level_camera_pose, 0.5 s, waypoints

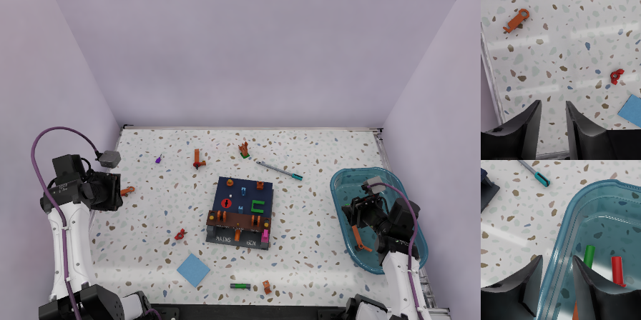R 338 845 403, -33 42 85, 93 2 35, 34. L -374 777 389, 8 82 56, 99 0 -14, 29. Camera 996, -1 83 56, 100 1 0
R584711351467542585593502535034 L406694347508582556599500486029

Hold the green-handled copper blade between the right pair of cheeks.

R599728342490553584599496514035 L406694347508582557599500486029
